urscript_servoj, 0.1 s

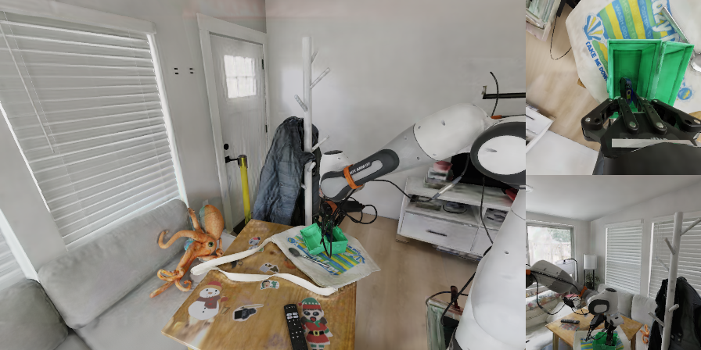R joints -15 -4 -9 -132 -1 129 30, 460 -209 40, 0 0 -100, 80 60 0, 24. Camera 251 590 619, 50 -78 -36, -85 -52 -6
servoj([-0.2660, -0.0673, -0.1607, -2.3044, -0.0149, 2.2543, 0.5182])
rq_move(186)

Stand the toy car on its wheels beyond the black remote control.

servoj([-0.2620, -0.1541, -0.1530, -2.2314, -0.0242, 2.0877, 0.5308])
rq_move(255)
